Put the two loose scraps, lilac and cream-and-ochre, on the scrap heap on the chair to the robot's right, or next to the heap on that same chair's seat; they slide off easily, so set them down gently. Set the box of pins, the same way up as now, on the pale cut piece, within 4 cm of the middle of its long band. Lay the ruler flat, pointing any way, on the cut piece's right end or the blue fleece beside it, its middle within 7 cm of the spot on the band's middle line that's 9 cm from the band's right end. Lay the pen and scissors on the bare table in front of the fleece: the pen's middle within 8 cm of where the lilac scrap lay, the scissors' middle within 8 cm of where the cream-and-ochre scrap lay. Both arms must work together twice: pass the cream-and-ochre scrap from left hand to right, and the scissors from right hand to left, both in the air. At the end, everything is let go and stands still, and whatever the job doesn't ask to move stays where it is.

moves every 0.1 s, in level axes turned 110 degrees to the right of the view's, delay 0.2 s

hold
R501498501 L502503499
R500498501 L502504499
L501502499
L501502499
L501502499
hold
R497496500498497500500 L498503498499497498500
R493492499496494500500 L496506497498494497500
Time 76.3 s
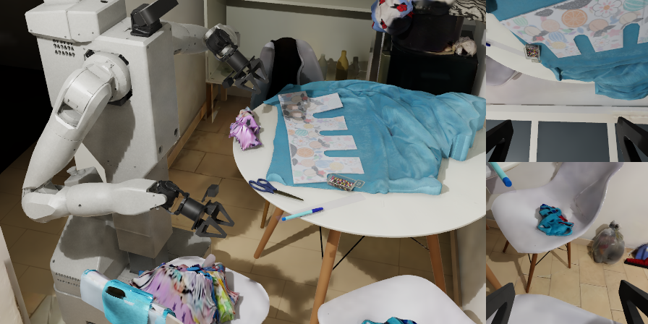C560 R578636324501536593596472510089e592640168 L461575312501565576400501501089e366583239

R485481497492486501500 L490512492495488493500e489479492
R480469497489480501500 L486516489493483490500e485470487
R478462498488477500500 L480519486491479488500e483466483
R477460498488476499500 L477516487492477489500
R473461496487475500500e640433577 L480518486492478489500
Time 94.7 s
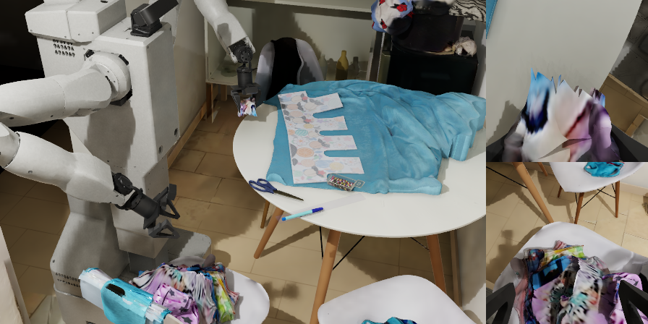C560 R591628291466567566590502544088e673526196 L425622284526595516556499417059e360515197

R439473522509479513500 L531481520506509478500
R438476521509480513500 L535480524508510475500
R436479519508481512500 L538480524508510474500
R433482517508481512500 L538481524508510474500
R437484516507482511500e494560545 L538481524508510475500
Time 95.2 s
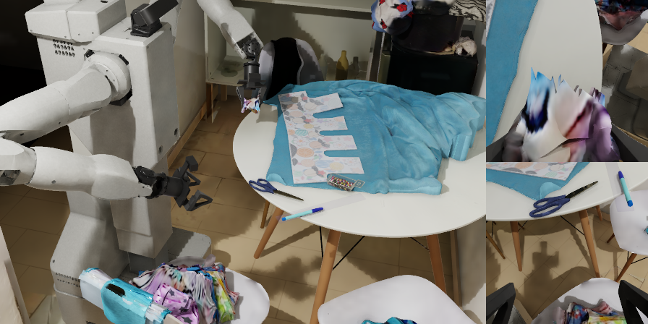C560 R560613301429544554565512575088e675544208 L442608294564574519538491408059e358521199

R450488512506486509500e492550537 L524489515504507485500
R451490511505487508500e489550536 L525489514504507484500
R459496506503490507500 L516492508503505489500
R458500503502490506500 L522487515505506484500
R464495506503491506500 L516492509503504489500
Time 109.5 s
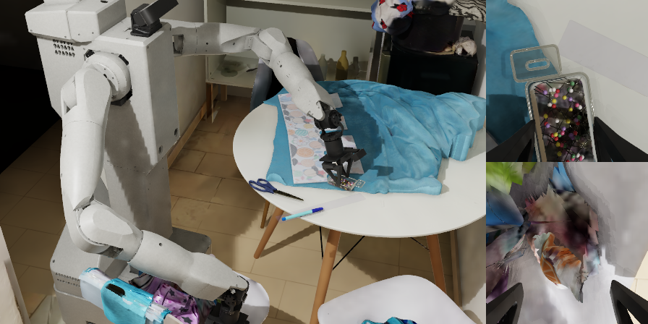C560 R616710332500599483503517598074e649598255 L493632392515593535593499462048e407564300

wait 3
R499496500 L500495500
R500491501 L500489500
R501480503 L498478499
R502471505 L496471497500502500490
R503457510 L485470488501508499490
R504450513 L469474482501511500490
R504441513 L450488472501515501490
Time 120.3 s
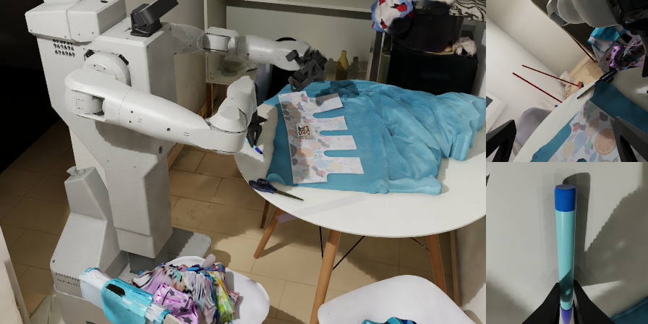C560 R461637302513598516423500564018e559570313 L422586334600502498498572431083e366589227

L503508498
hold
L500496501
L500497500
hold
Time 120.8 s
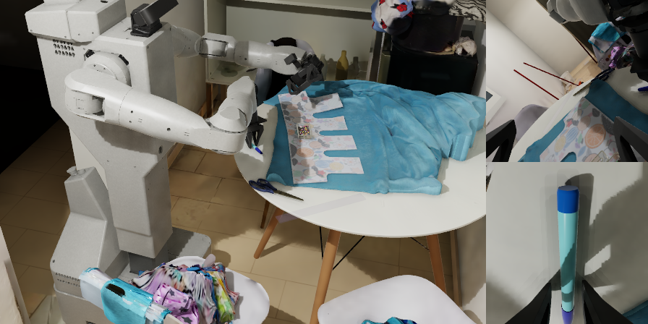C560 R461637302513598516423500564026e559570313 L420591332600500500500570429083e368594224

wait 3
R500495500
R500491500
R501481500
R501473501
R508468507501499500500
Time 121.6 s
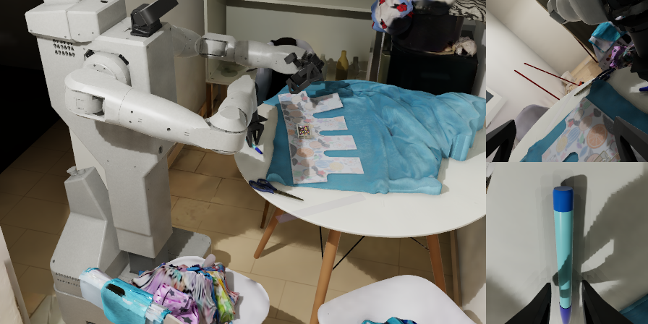C560 R460635302513598515424501565026e560567313 L420590332600500500500570429083e368594224

R516470510500496501500e519472506
R533477517498493501519e539476505
R545482526497491501519
R554486533497490502512
R558489534496489502500
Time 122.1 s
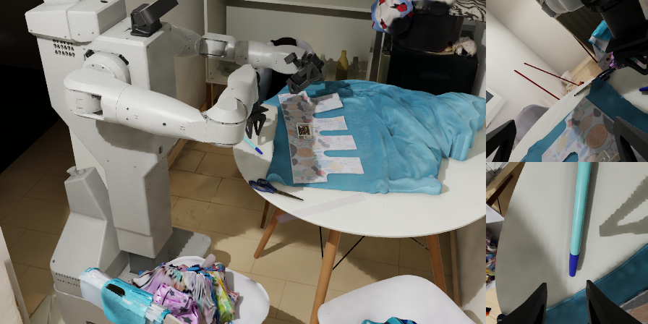C560 R468622305511598513418501558038e568559315 L420590332600500500500570429083e368594224

R561492532495487502500e572493490
R565494533494486502500e573494485
R568497536494486503500e574498480
R570499539494485503500e573502476
R570503538494485503500e568506473
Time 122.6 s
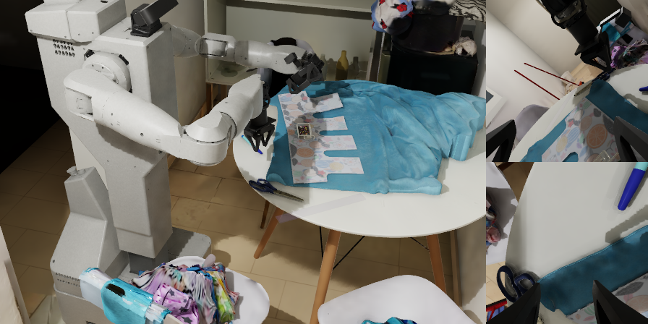C560 R493619320505600507408502538044e598557311 L420590332600500500500570429083e368594224

R569507536494485503500e562509472
R555508528495489502500e547509476
R540508518496493501500e531508483
R519506508
R503502500
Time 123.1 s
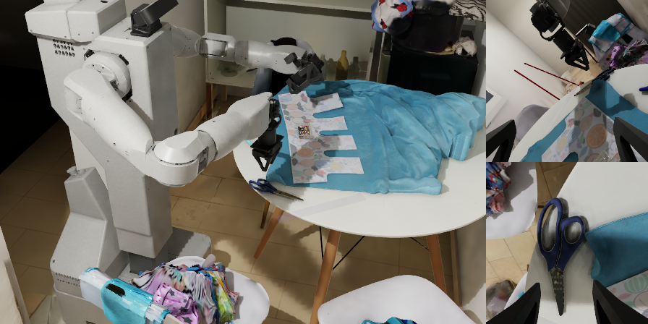C560 R518619335501600501402501519044e619558303 L420590332600500500500570429083e368594224

R497500497
R497500498
R499501499
hold
hold
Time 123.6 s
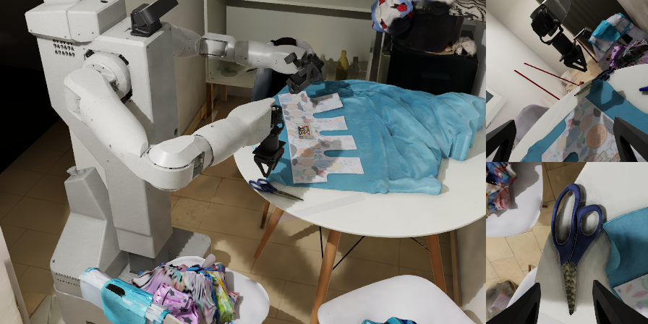C560 R519620335501600501402500518044e622559301 L420590332600500500500570429083e368594224

hold
R500506503
R499512505
R498523509
R498532513
R499531510e494526498
R500526504e496527496
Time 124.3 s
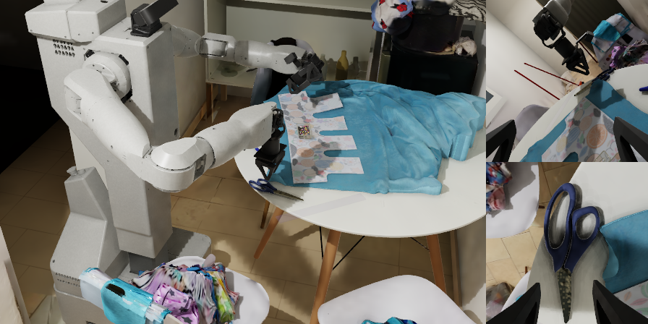C560 R518627337499600500401499517044e620563301 L420590332600500500500570429083e368594224

R500523500
R501521499
R500513501
R500507502
R499503502e499509498
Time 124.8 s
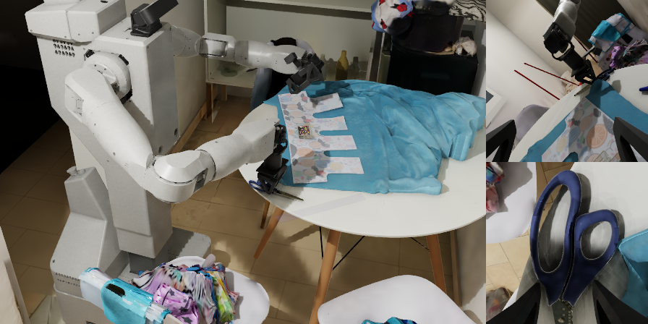C560 R518637338500600499402500517045e619571300 L420590332600500500500570429083e368594224

R500501503e500508498
R501503501500501500460
R502503500500500499460
R501501501500500499464
R501501501500500500464
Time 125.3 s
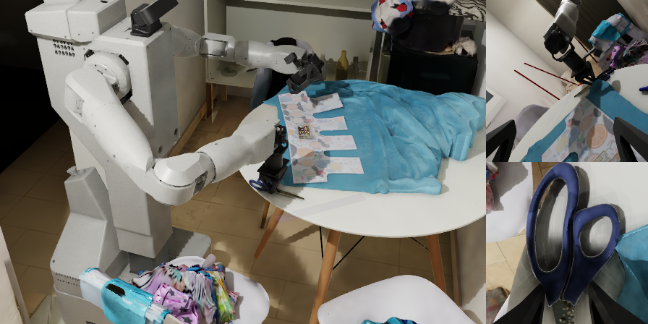C560 R517637338499600500402499517037e619573300 L420590332600500500500570429083e368594224

R501501501500500500464
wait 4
R502496499
R503492498
R505481497500501501490
R507471497499502503490
R502458495498503509490 Le505509500
R498447499498504513490 Le506511500
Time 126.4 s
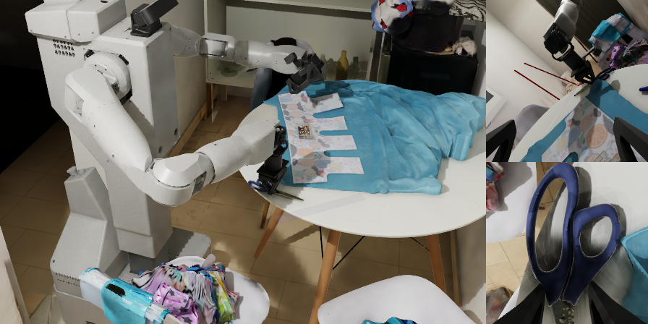C560 R519635337499600498402499518037e621572299 L420590332600500500500570429083e368594224

R495451499496505516490
R493460498495506518490 L502503500
R488475496494507521490 L507500499
R485484494493507523490 L512498498
R483492493491508523490 L528499495
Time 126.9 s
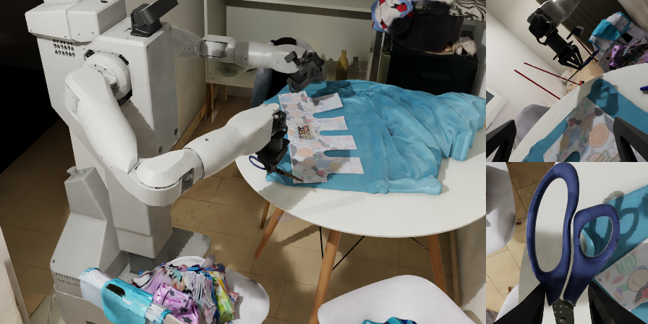C560 R515612338469595494408472528037e629569294 L420589332600500500500571430083e369596224

R483494492491507523490 L539500492e509516494
R481492494492507524490 L547498490e513522494
R482490495492507525490 L550499490
R482491494491507525490 L550498490
R482492493491507524490 L549499490
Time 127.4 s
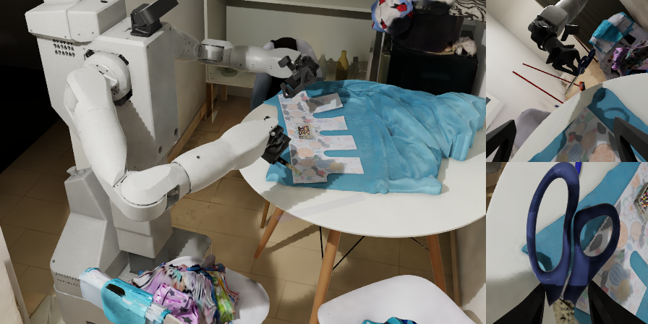C560 R506609336435575489428445543037e635577287 L436588330600501500500571430083e372601223

R481492493491507524490 L548497490e519526501
R481490493491507525490e500533480 L549497491e522528503
R481490493491507525490e497535480 L549496492
R479490493491508526490 L546496492
R478492491491507526490 L532495495
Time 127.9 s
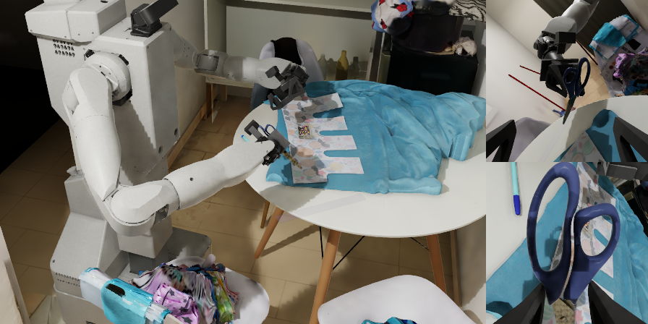C560 R497603336407537493467427560037e636591278 L463589325600500500500570428083e378610223

R478492490492505524490 L520494498
R484492492494503517490 L508496500
R489492495496503512490 L502498501
R495492499498502506490e495510495 L499499502
R498492501500500503490
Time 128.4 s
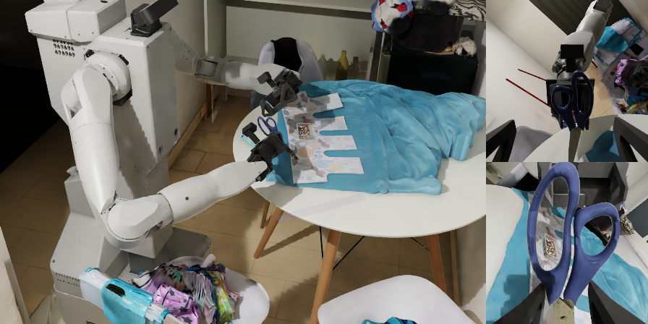C560 R488602332400503500497429571037e633603271 L472588323600500499499571429083e382614224

R499494500
R498494498
R499494499
R499495500
R499496500
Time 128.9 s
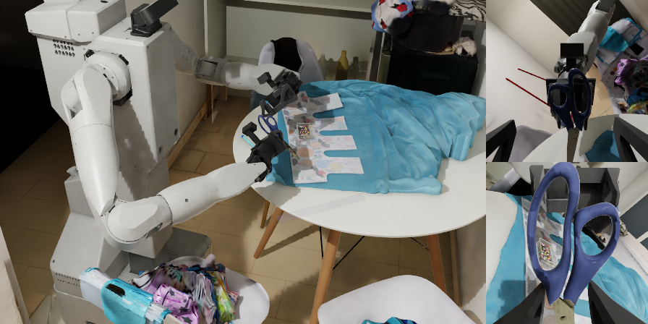C560 R488601332400501500499429571037e632605270 L473588323600500499499570429083e382615224

R499496500
R500497500
hold
hold
hold
hold
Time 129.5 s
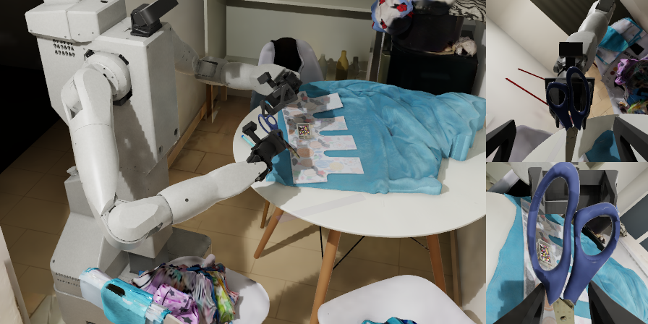C560 R488600332400501500499429571037e632605270 L473588323600500499499570429083e382615224

L505502501
L510503501
L522505503
L532509504
L535506503499500499500
L531502503
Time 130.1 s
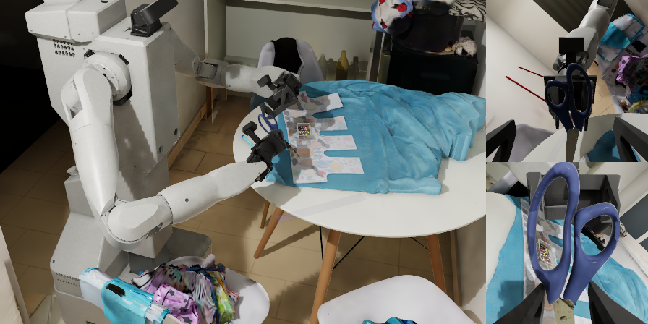C560 R488600332400501500499429571037e632605270 L479591325600502500499570429083e386618226

L525499501
L521497501
L515497500
L510497500
L506499499
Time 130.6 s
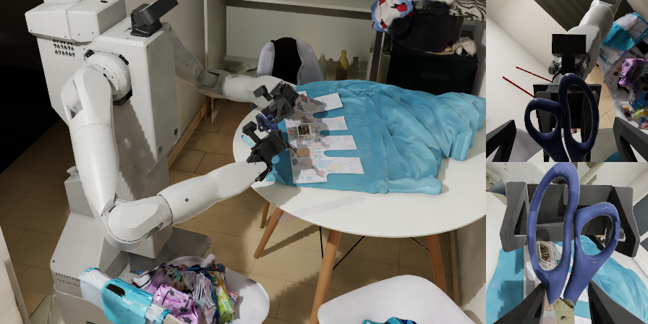C560 R488600332400501500499429571037e632605270 L491592326600501501500570428083e392623230

L503500499
L501499499501500500460
L500500499500500500460
L500499499500500500460
L500499500500500500460
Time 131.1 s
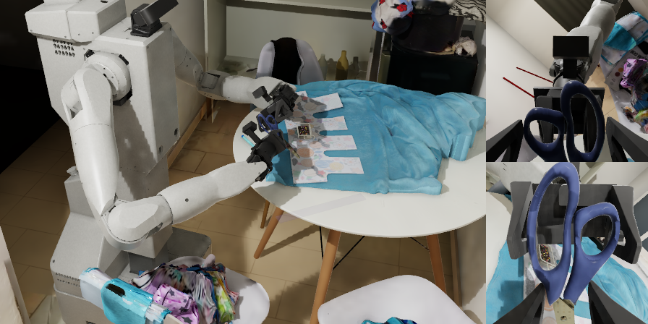C560 R488600332400501500500429571037e632605270 L492592326600501501500570429059e393624231

L500499500500500500460
L500499500500500500460
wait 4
R500501500500500500526
R500500500500500500526
R500500500500500500524
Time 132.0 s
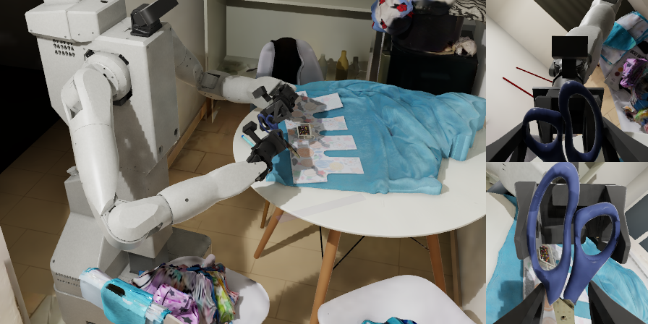C560 R488600332400501500500429571037e632605270 L493592326600501501500570429059e393624231

R500501500500500500506
hold
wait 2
R505500499
R511500500
R524501501
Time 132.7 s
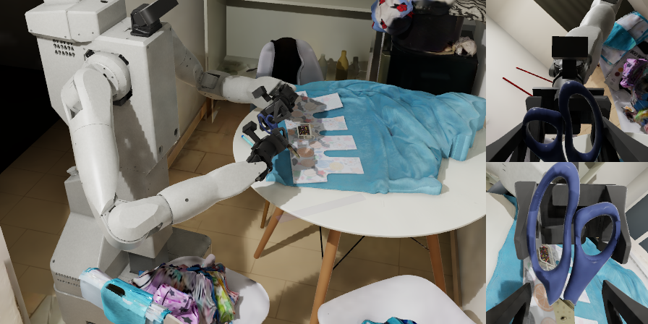C560 R488600332400500500500429571060e634604269 L493592326600501501500570429059e393624231

R534501502501500499500
R535504506505498494500 L493499500
R530507510510495489500 L485497500
R522505515515492486493 L473498495498499504490
R517502520518490484493 L462497493497497508490
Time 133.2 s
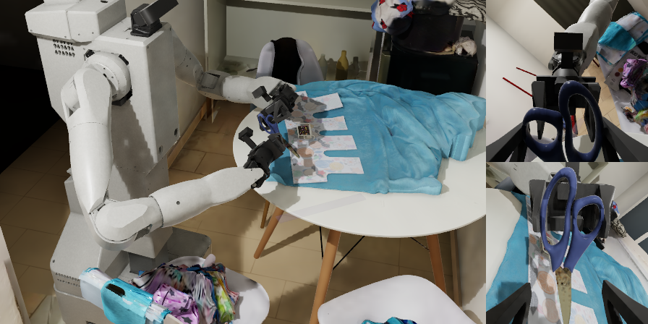C560 R501601332400507495491425566060e639599268 L492591325600501500499570428059e390621230

R516501523519490484495 L462503486495494514490
R508498515512494491500e494493512 L476506485495495513490
R506500512511494490500e493495512 L480509482494496515490
R504505505507495493500 L485509486494496512490
R507508508511493489500 L481506484494495514490
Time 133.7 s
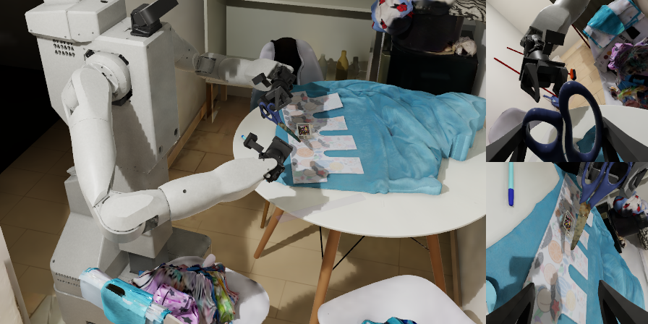C560 R508600341406531487466416541054e639592274 L476591321598519507493564424059e377609222

R505502509507496494500 L482506487495495513490
R509500514512494490500 L480508484494495514490
R505497509508495494500 L483508486494496513490
R508501513512493490500 L482509484493496514490
R504501508507496494500 L483509485494496513490
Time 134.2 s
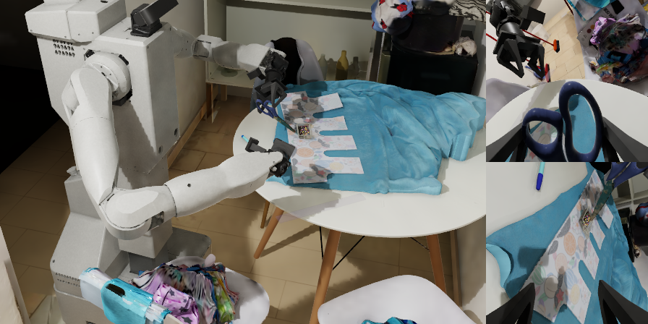C560 R512605343414549483448418523054e637590278 L467591315591540514488556418059e368595215

R508505511511494489500 L481508484494495514490
R505501507507496493500 L484509484494495513490
R508502512512493490500 L479511480492495516490
R504499509508495494500 L483509484494496512490
R508501513512493490500 L477509481492494516490
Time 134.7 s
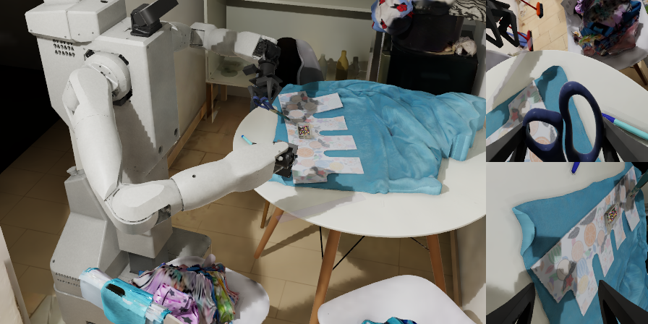C560 R515607347423562483436423505054e635585282 L457594309577562516483544412059e363585208

R511503515515491486500 L471513477490491521490
R514506519519489482500 L466514473489491525490
R512502519518489484500 L471523476489491524490
R512502518518489484500 L473530478489492523490
R519503522521487481500e509401521 L476538483490492522490
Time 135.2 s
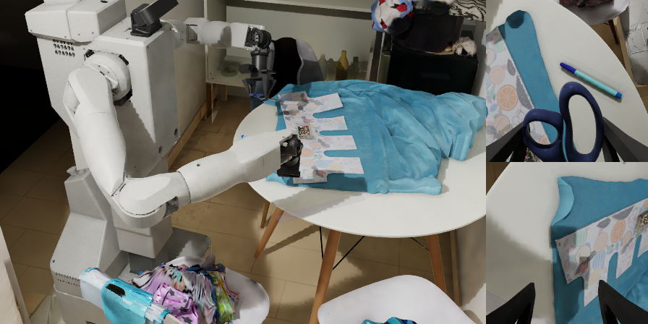C560 R520610354442581491422442478054e633579287 L442599299547587515485524404059e361580203

R528501531528485476500e506396520 L478544485490492522490
R533503539532483473500e500398520 L481546489491493520490
R537507545535480469500e495406519 L485546489491494518490
R537516553535480468500e488420520 L488540493493496514490
R536523559534479468500e482436521 L489535496495497512490
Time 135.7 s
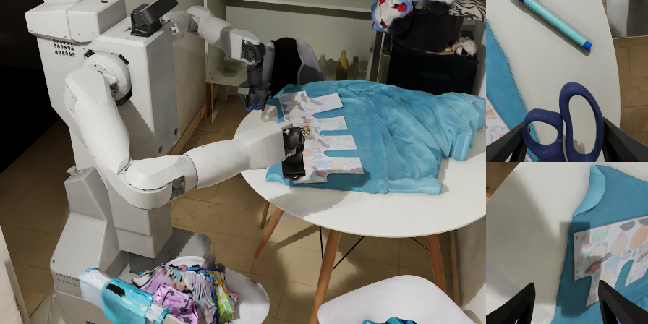C560 R522613358455589500417458462054e633563293 L432619293512599505494505400059e358569206

R530521555529481473500e480452519 L492528499497498508490
R525515549523485478500e482468515 L494522500499499505490e498488514
R515505532514491487500e488481509 L497517500e499494508
R503497514505498496500 L498515501
R497495502 L498508505
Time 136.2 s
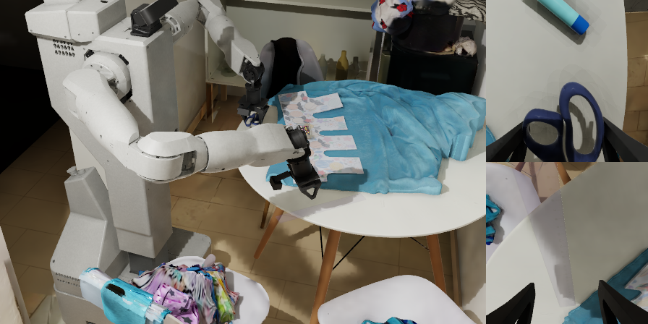C560 R532622376482595525421501438054e629549298 L429635290500600499496499400059e356558215

L498507501
L499504500499500501519
L499502500499500501519
L499500499499500501517e500500501
L499501499e500504497
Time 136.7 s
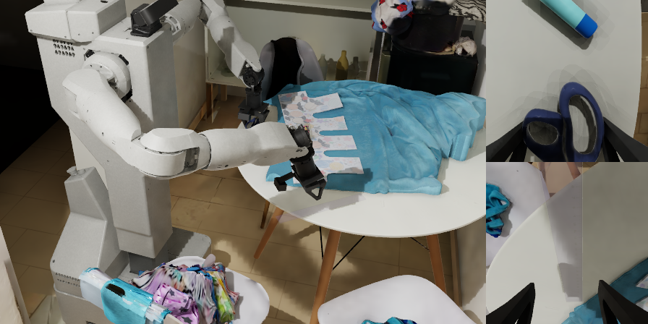C560 R532621376480595525421500439054e628548299 L429637292500600500496500400074e355556216

L499498502
L499496504
hold
L500504497
L500503497
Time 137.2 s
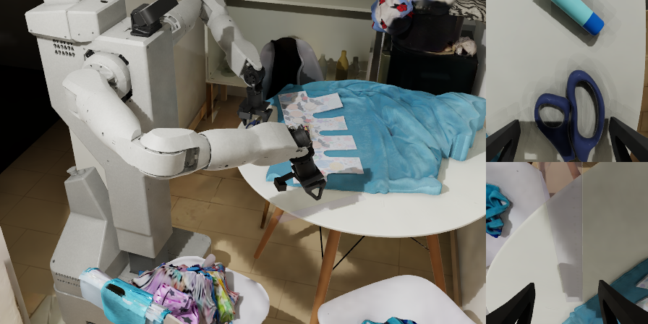C560 R532621376480595525421500439054e628548299 L429635293499600501496501400076e355556217

Le500502498
hold
L501499502
hold
hold
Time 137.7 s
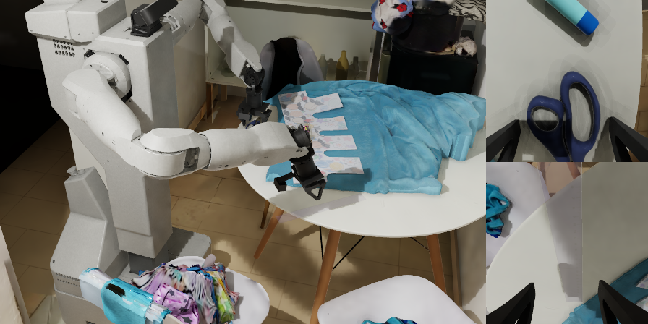C560 R532621376480595525421500439054e628548299 L429637292499600500496500400076e355556217

hold
hold
R499506501500498500500 L500496500e501516491
R499513501500497500500 L500492500e502520488
R498524502500495499500 L502480504
R496534501499494499500 L502474502
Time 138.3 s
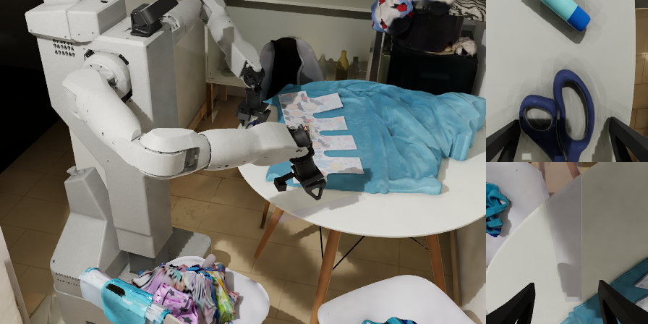C560 R531621376480595525422500437054e627549299 L428636291498600499496499400076e356558216

R498534500499496499500e494527501 L498473498
R498528499e497528499 L494473498
R499522498 L488474499
R503521499 L483474502
R502513501 L478474504e502506485
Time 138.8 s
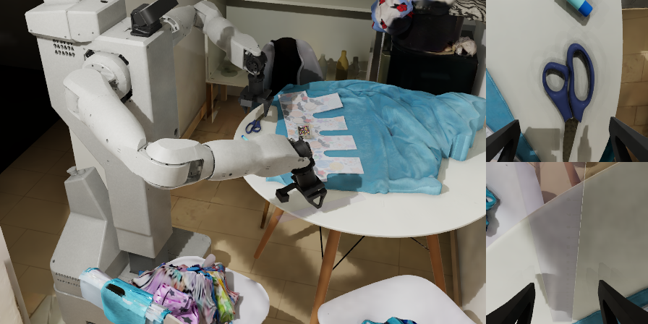C560 R529635376478595523426499433054e625557299 L425620293499600499497499400076e357566210

R501508502e500513498 L477473504e501501487
R500504501e500511498 L475475502
R501505498 L477477501
R503506498499500499460 L483483503
R502502499499500500460 L489489502
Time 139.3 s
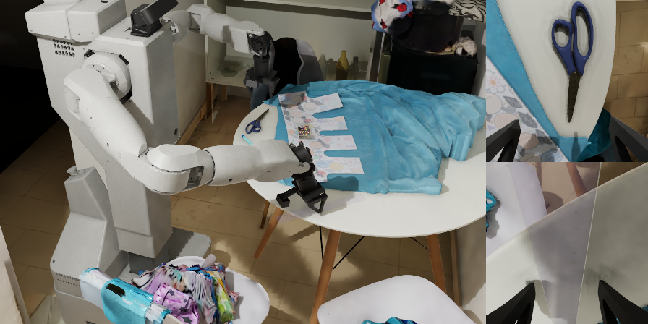C560 R529637377478595524426500433054e625561299 L414606295498600501496500400076e357569205

R502501500500500500460 L495498498
R501501500500500500466 L499503497
R502501500500500500466 L501503498
R501501500500500500466
hold
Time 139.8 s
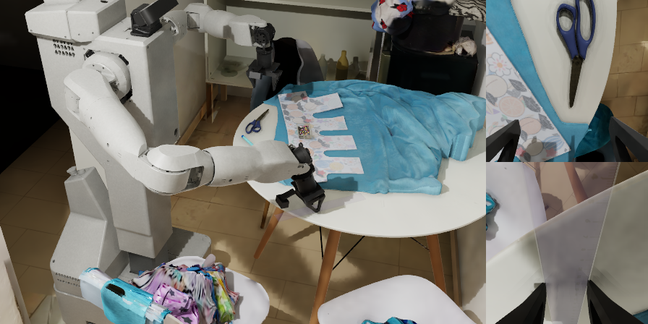C560 R529637377478595523426499433035e625560299 L411603296499600501497501400076e357568204

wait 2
R500497500
R500493500
R500483500
R500473500
R495468500500501500490
R486464501502503500490
R471470497502506501490
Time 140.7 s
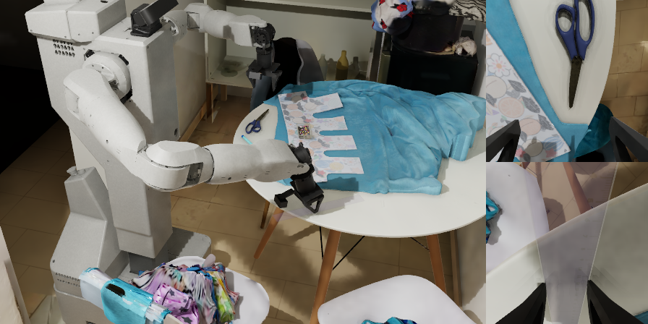C560 R532634376480596522425499434035e624556300 L411603296499600501497501400076e357568204

R457479489501507501490
R444488483500509502490
R437493480500511501490e463516518
R435494480500512501490e458523517
R433499478499512502490
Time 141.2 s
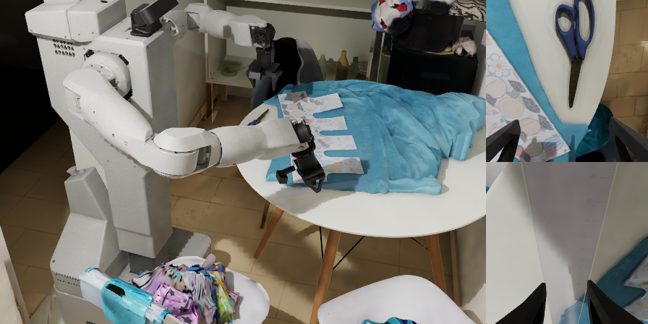C560 R516623374486595528414502449035e616553305 L411603296499600501497500400076e357568204

R439504477498511501490
R441500480499511501490e453524512
R451498486501510501490e459529507
R457504487500509502490
R470514487498506500490
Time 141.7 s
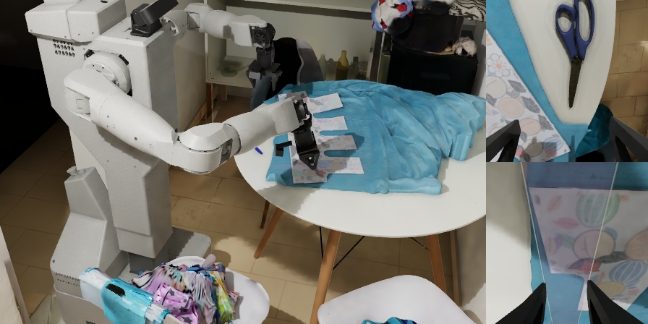C560 R488620365489594531406500467035e597561311 L411603296499600500497500400076e357568204

R476512490499505500490
R485510495e486521498
R492511498e492523496
R496514499
R500519497
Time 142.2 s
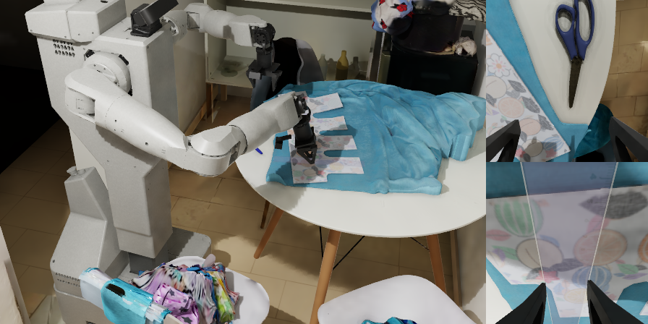C560 R478626362491595531403499475035e587570312 L411603296499600500497500400076e357568204

R498511498
R497503501e498510497
R497499501500500501516e498508498
R497497500500500501516
R498498499500500500514
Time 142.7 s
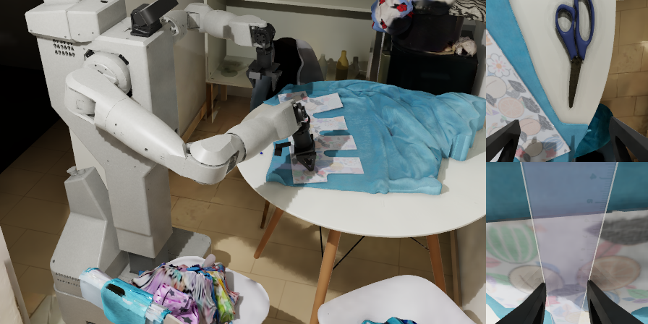C560 R480633362492595530403500475035e587576310 L411603296499600500497500400076e357568204

R498499499
R497498499
R497498499
R498498499
hold
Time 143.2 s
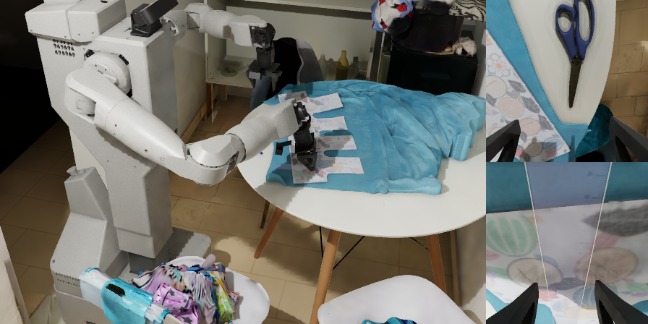C560 R479632362492595530403500475048e586576310 L411603296499600500497500400076e357568204

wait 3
R500496500
R500492500
R501481500
R501472500
R508464499501502501500
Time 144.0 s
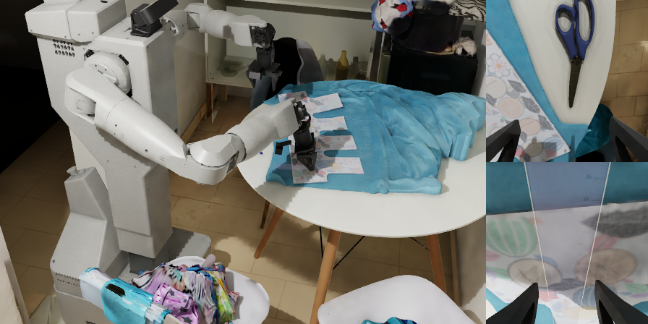C560 R480632361493595529403500476048e587575310 L411603296499600500497500400076e357568204

R516464497501503501500
R531469491500506500500
R542472489500509500500
R548473485500510500500
R550473485500510500500
